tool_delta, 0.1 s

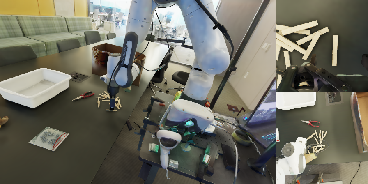R -81 559 714, 2 100 -2, 14 -2 -99, 84. Camera 599, 8 51 86, 99 -16 0

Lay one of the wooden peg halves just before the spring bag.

R502498494502498499500
